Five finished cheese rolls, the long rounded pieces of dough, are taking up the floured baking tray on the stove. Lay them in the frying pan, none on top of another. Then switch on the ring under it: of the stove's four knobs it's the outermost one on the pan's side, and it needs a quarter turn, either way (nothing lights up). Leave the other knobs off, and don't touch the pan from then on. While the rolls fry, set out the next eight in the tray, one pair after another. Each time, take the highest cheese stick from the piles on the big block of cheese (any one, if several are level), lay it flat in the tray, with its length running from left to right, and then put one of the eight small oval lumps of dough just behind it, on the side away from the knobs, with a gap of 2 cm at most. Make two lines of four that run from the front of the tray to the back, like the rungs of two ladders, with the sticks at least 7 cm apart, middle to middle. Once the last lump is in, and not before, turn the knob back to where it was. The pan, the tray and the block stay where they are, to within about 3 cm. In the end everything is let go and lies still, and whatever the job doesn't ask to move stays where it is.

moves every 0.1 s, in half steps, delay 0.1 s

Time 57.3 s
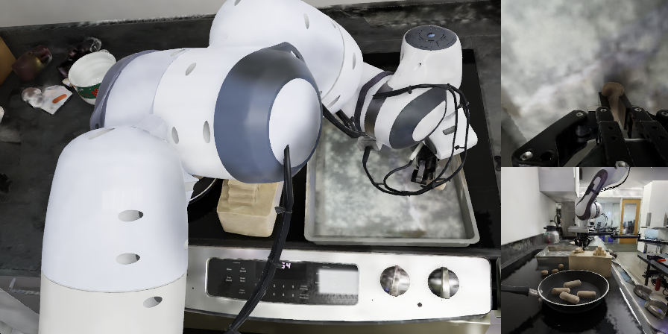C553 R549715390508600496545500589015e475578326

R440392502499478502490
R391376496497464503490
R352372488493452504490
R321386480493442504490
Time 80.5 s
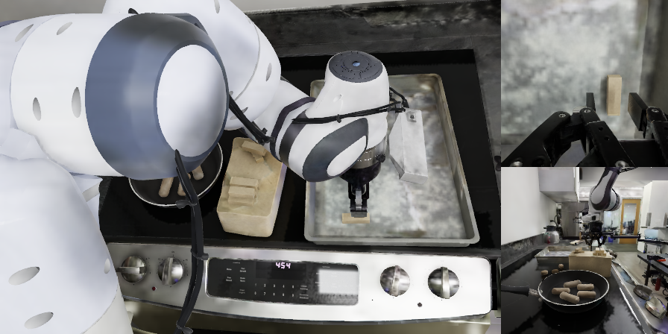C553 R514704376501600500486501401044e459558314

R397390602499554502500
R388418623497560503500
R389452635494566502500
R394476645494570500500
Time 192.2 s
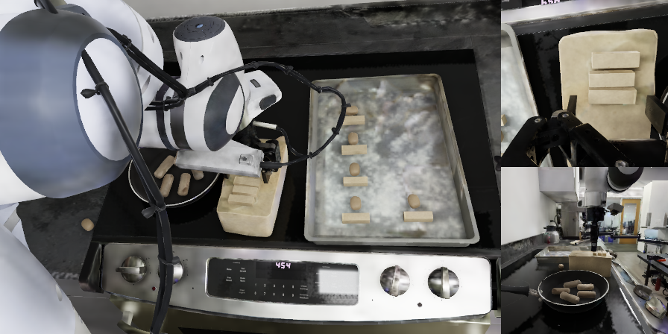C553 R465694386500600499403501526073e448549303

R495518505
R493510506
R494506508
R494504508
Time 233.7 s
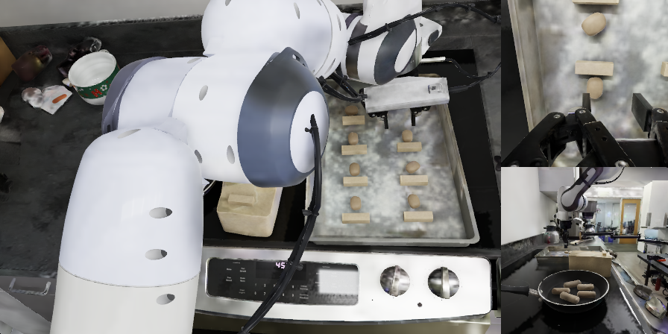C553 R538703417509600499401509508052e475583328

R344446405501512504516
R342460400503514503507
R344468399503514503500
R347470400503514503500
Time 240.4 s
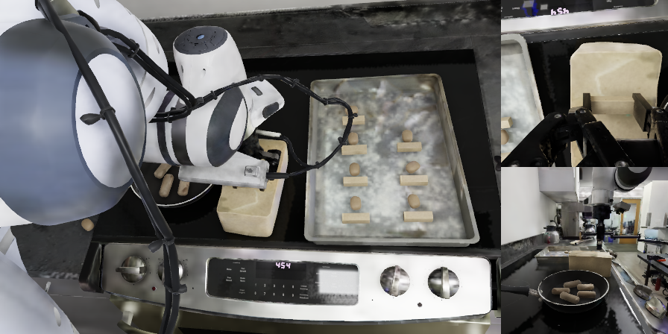C553 R468690382500600503402499522047e451546298

R653504583498494499490
R653522591498492499490
R650530596498492499490
R649534601498492501490
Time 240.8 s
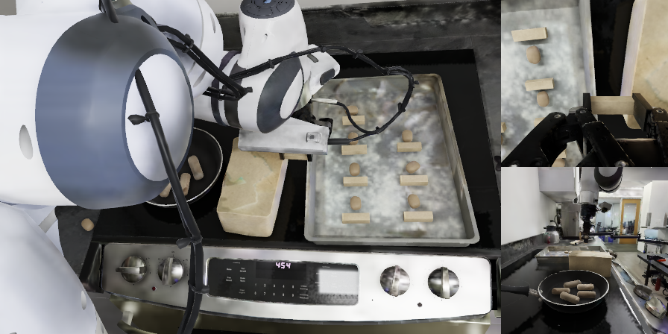C553 R491688394501600505402500519047e457551305

R650532603498492501490
R648532605498490501490
R647534607499490502490
R643540609501490502490
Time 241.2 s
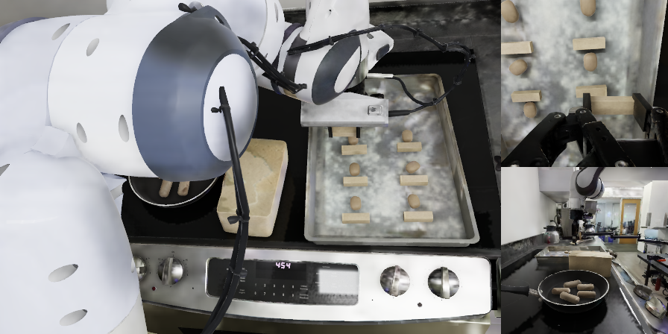C553 R517692409502600507401501514047e467564318

R643548609501492502490
R626556599501494502490
R609560591499494502490
R582562575
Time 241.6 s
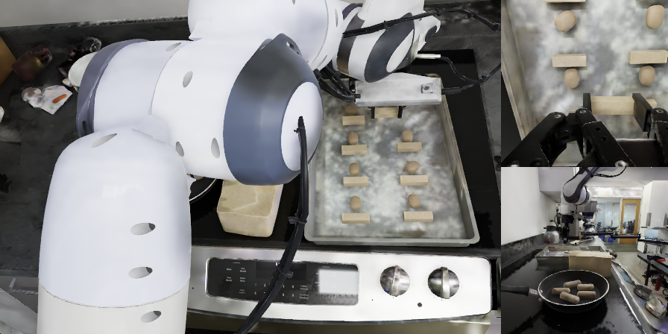C553 R537699421501600508401500511047e477581326

R563560564498496501490
R543558553
R529556546500496500490
R518546537
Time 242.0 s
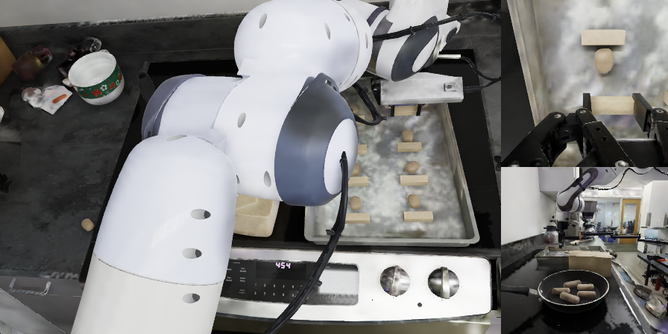C553 R545709428501600509401500510047e483596330

R512536528
R508524521
R504514514
R501504504
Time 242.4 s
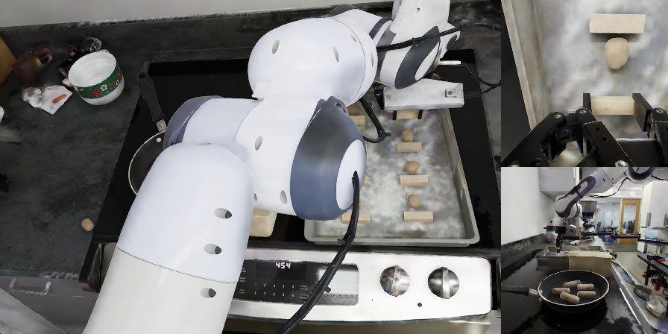C553 R546715431501600510400500509047e485604332

R499498496
R497494495
R497492495
R497492495
R497492495
R497492495
R497492495
R497492495
R497492495
R497492497
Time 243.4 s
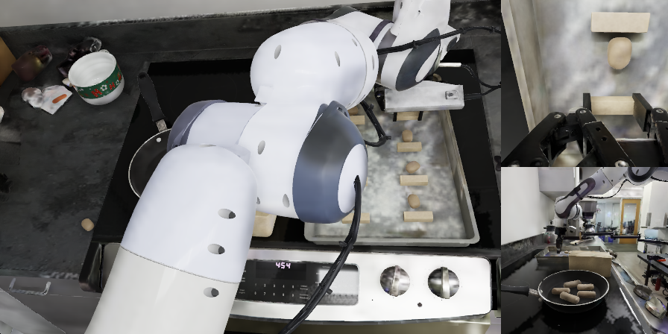C553 R546715431501600509400500509047e485605332

R498492499
R499494498
hold
hold
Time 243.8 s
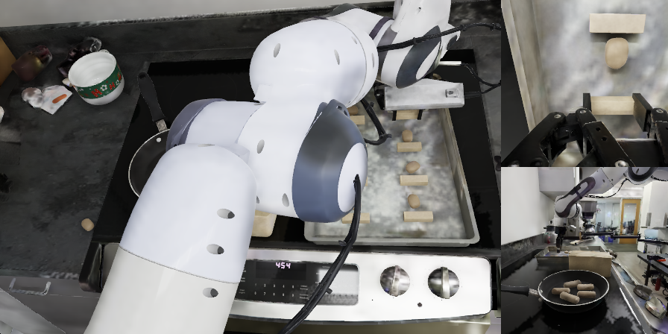C553 R546714431500600509400499509047e485605332

hold
hold
R501502498499500498514
R501500498499500498513
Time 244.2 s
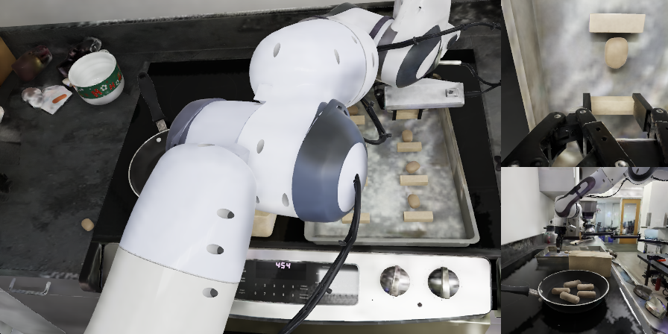C553 R546714431500600509400499509047e485605332

R499482498499500498513
R499466496499500498508
R480428487498496499487
R460398475498494499486
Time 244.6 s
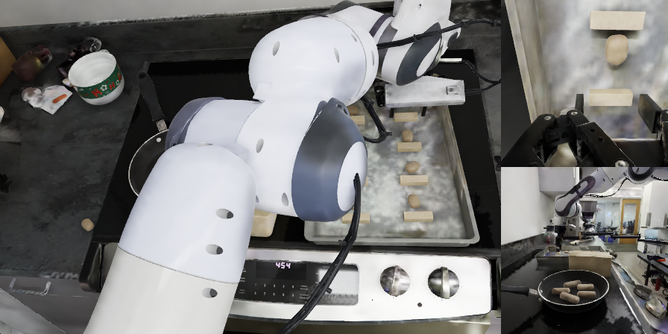C553 R546711431501600509400500509058e484601331

R412388459495490497489
R371390444495486497500
R334414431495482495500
R319438420496480493500
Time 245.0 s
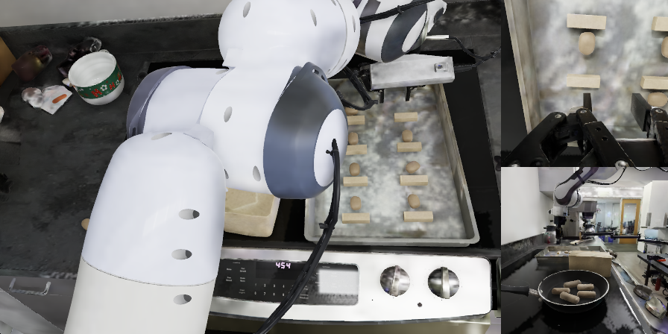C553 R536697430500600508400500503046e478588329

R313462414496480493500
R316476411498480492500
R323486413499482490500
R329490418499482490500
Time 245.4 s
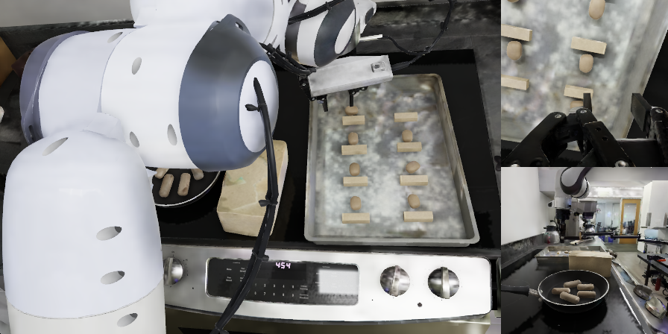C553 R503691421502600505401502487046e463568322

R330494423499482490500
R332498431502480491500
R334500437502480491500
R335502441502480491500
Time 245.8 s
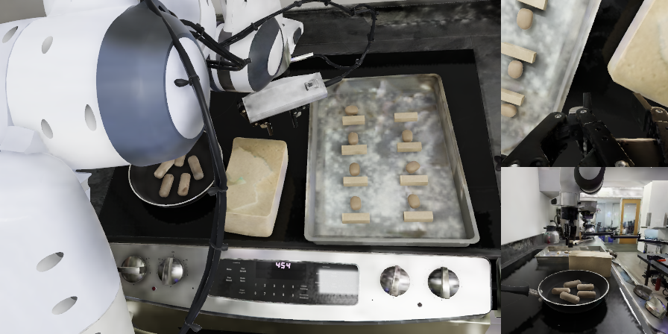C553 R479692413504600503403505474046e454560316

R335504443502480491500
R335504447502480493500
R336504451502480493500
R337504455502480493500
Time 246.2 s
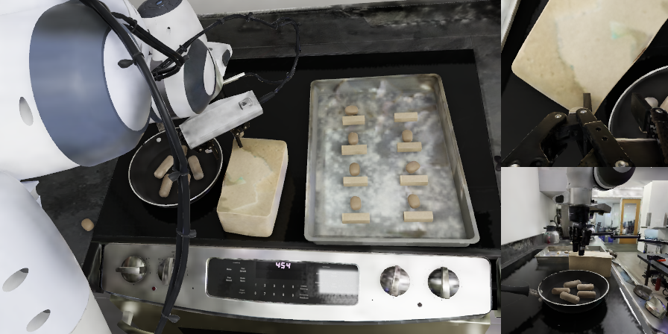C553 R451694404507600501409507460046e444555312

R337504457502480493500
R338504459503480495500
R338506459503482495500
R338506461503484495500
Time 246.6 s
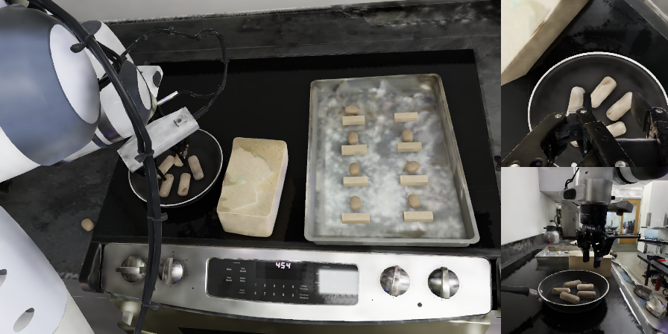C553 R421696395510600500417508445046e435554308

R338508461501486496500
R336512461498486494500
R346520467498488494500
R351528478500492494500
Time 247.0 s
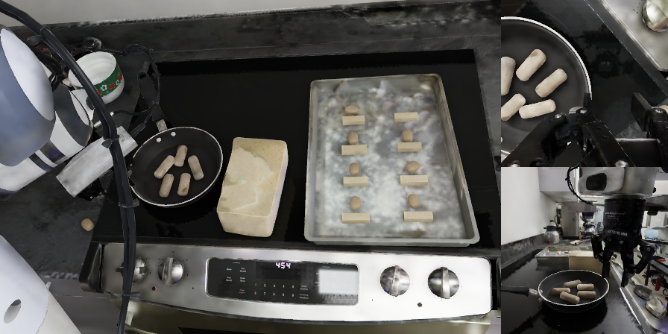C553 R395696386511599500425509435046e427555306

R380536491501496496500
R402544499501498496500
R430552510
R449558520501504496500
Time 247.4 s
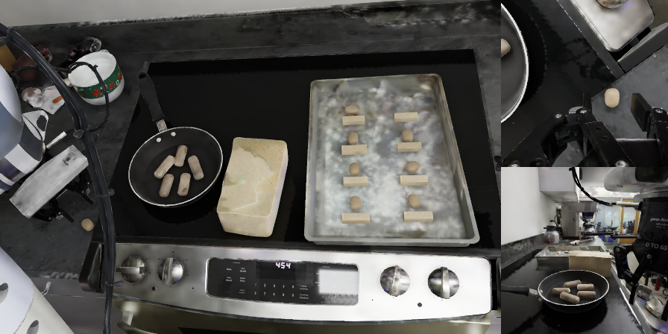C553 R378700381512599500429509430046e420558307

R468560527501506498500
R481562530501506498500
R489552530503506497500
R491542529504506499500
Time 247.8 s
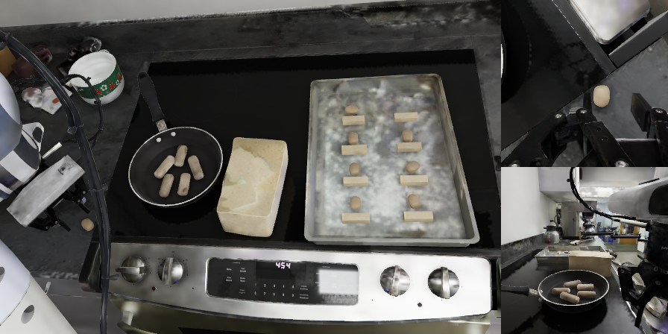C553 R375708381514599498430508429046e417563310

R494524522506508500500e495522520
R495512518506508500500
R494506516507508502500
R494506516505508503500
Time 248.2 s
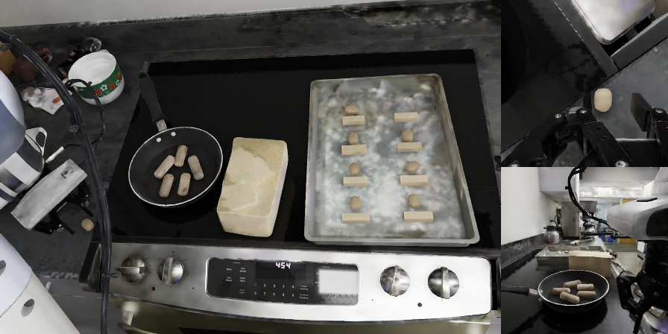C553 R375710381515599498430509429046e416564312

R494506516505508503500
R495506518505508503500
R495506518505508503500
R495506518505508503500
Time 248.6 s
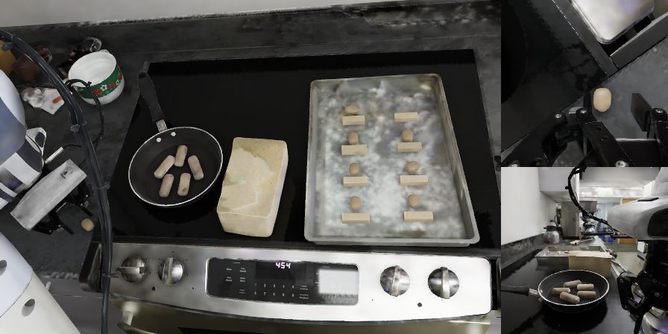C553 R375710381515599499430509429046e416564312

R496506516505506503500
R495506512
R496506507
R495506505
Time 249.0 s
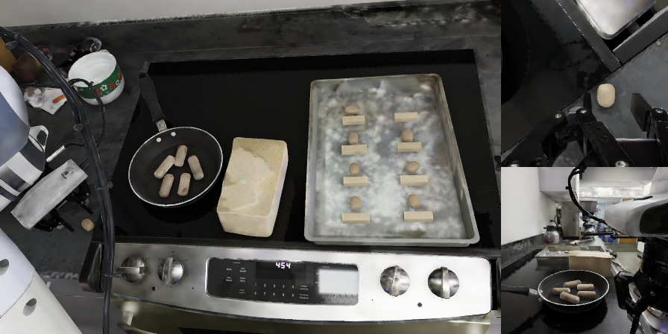C553 R375710383513599500428510431046e416565312

R497504503
hold
hold
hold
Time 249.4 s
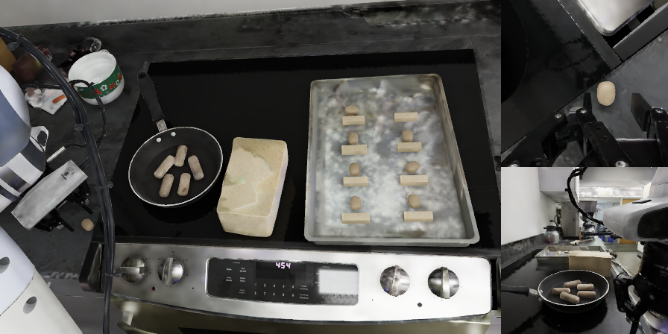C553 R374711383513599500428510431046e416566313

hold
R504514499500496500500
R506530500500490500500
R506536500500492500500
R506536500500494500500
R506524500
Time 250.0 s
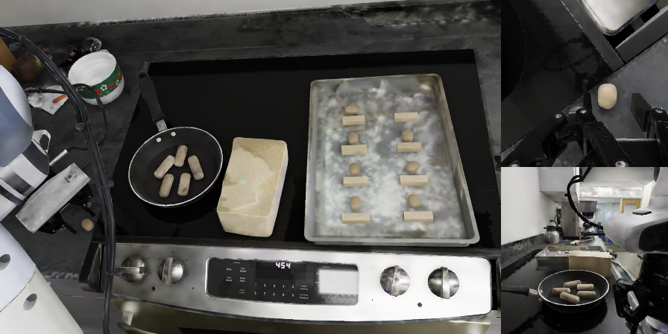C553 R374714383513599501429510430046e415567314

R505512503
R503502505
R503498505
R503498505499496498460
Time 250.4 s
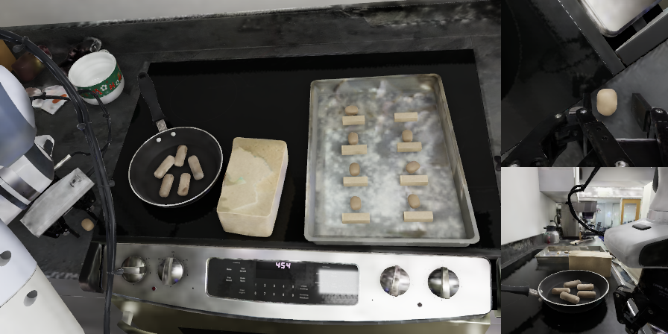C553 R374716383513599501430510430046e415568315

R505500503499496498460
R505500503499496498460
R504500501499498498466
R502500499498498499475
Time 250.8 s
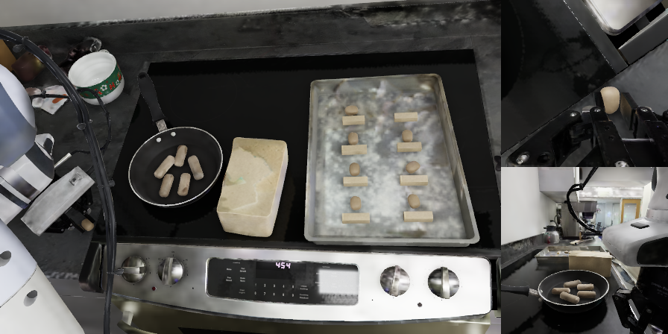C553 R375716384513599501430510429020e415569315

R501500498498498499484
R499482496498500499486
R497464495499500498486
R510428499500504500486
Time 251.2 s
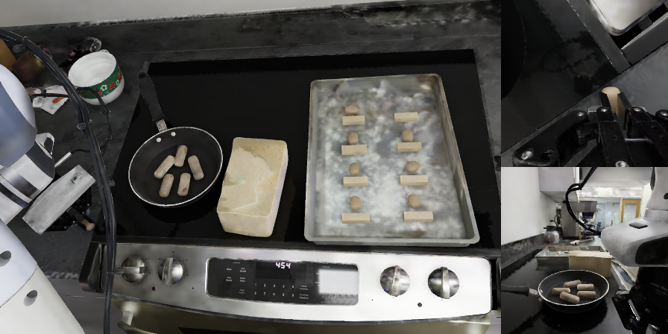C553 R375716384513599502431511428014e416567315

R525392501500506500490
R569374510501512502490
R612370515501516504490
R651392515502520506490
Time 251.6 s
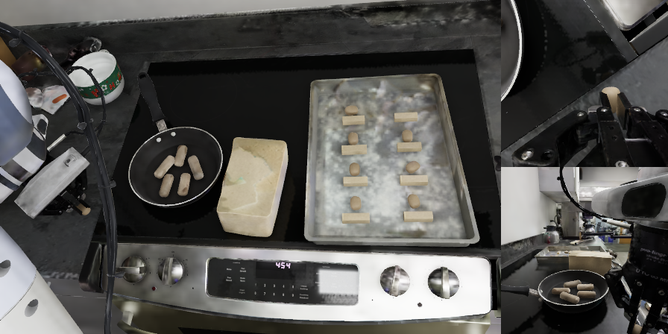C553 R380702390514599504429513431014e420562311

R673414513502522506490
R679440510502522506490
R672454510502524508490
R665466512505524509490
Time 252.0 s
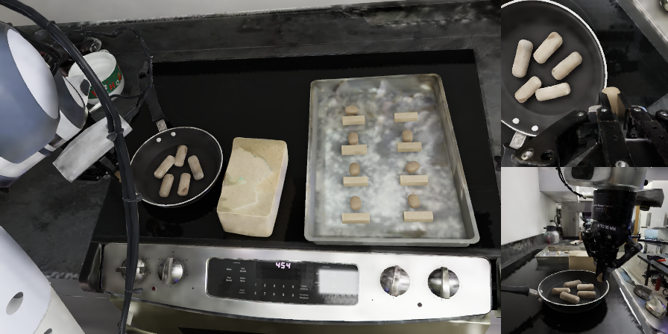C553 R404692396514599504423514438014e430555308

R660474517507526511490
R659482521509528512490
R660486523509528512490
R659488528509528512490
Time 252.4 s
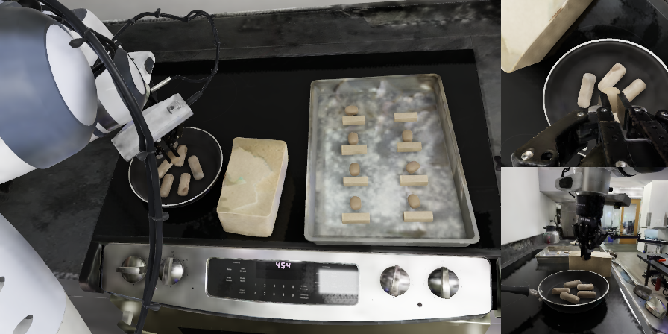C553 R435689403513599505414514451014e439553308

R657490530509528512490
R656492535509530512490
R657494543511530511490
R657498551511530511490
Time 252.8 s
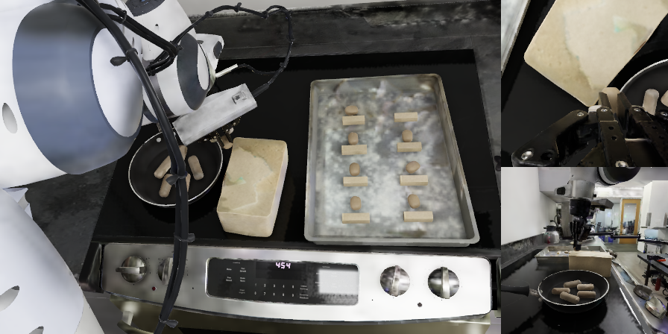C553 R458688407510599507408512463014e446553309

R658502557511528511490
R659506561509528512490
R660506563509528512490
R660510565509528512490
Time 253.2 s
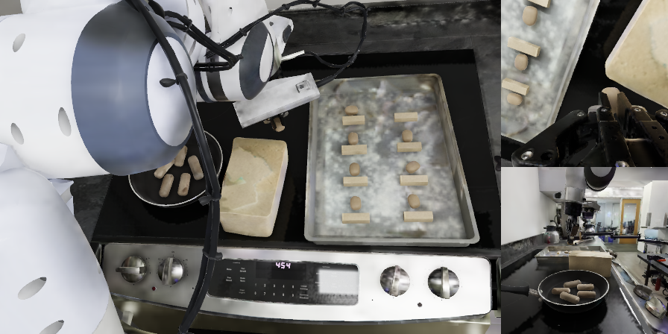C553 R484687413508599511403510477014e455556313

R658514563508528512490
R656518566506526513490
R657524568506526513490
R657534574506524513490
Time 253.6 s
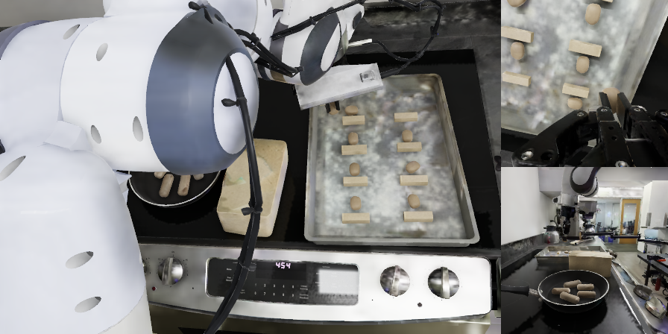C553 R514688421506599513401508492014e466566320

R655544576506522513490
R637558577506518513490
R622568575508516512490
R592576571507514511490
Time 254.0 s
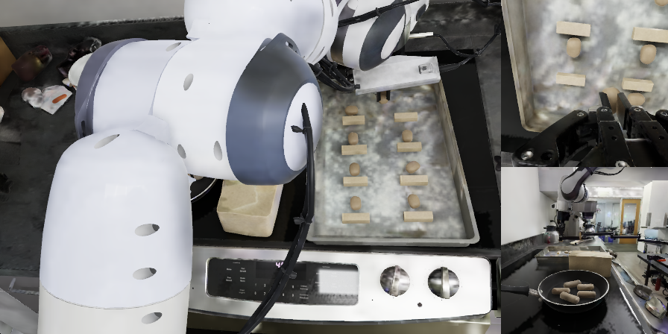C553 R537694428505599514400505503014e477581326

R567578565507512511490
R541576559506510509490
R525570555506508509490
R513556548506508509490
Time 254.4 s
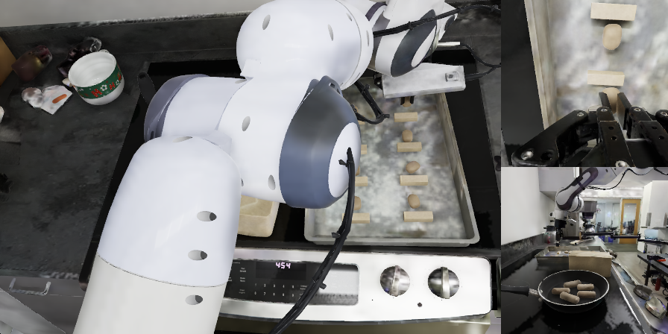C553 R546706434504599514400504505014e484597330

R505542542506508509490
R503526532506508509490
R500516525505510509490
R497506513504510507490
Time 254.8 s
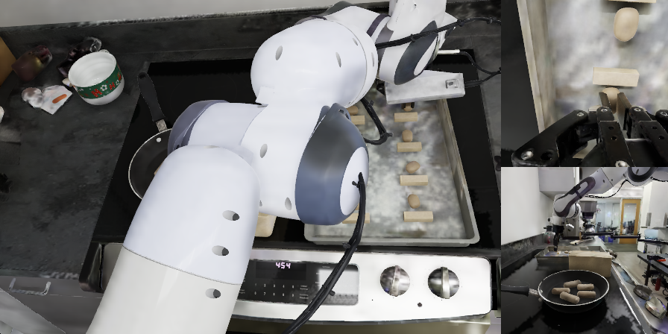C553 R547712437504599515400503505014e485607332

R495500505504510507490
R495496503504508507490
R495496503504508507490
R495496503504508507490
R493496504504508507490
R493496504504508507490
R493496504504508507490
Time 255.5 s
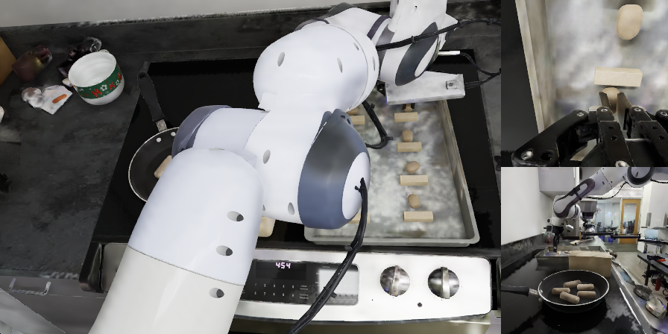C553 R547713438504599515400503505014e486608332

R495496503504508507490
R496494501503506505490
R498494501
R498494501
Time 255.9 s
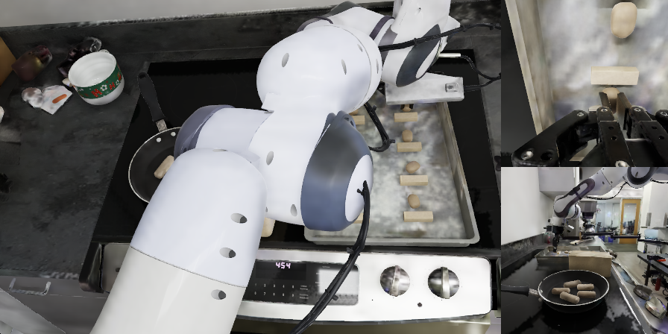C553 R547713438501599517400500508014e486608332

R498494501
R498496501
hold
hold
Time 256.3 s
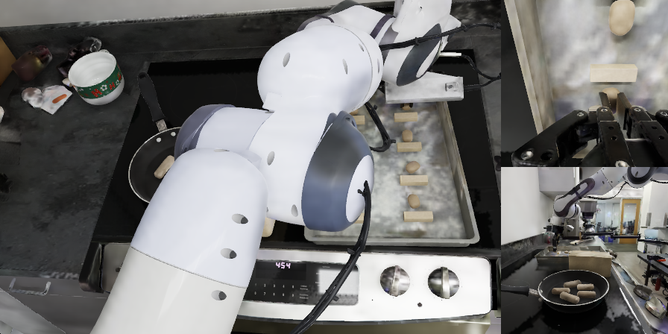C553 R547712438501598517400499509014e486608331

hold
hold
hold
hold
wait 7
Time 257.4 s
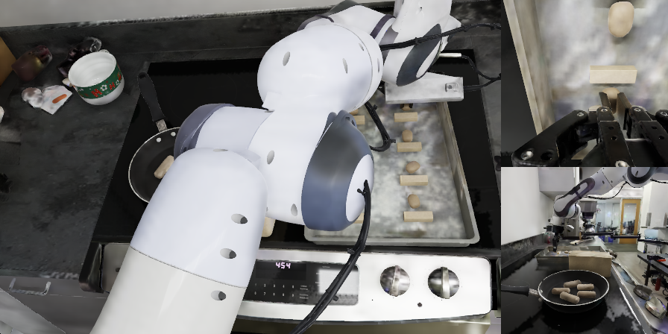C553 R547712438501599517400499509014e486608331

hold
hold
R500500500499500498514
R500500500499500498513
R499482496499500498513
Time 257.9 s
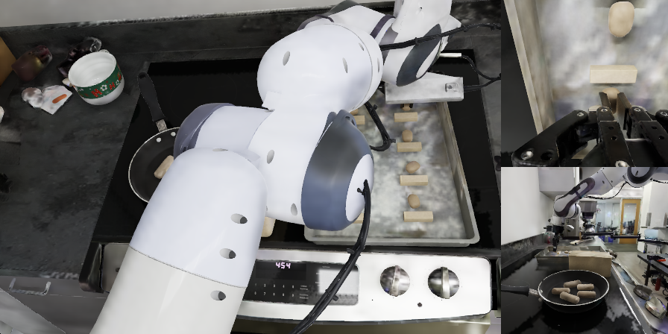C553 R547712438501598517400499509021e486607331

R498466494499500498506
R488426478499494496513
R476394465498490494513
R442380437500482492511
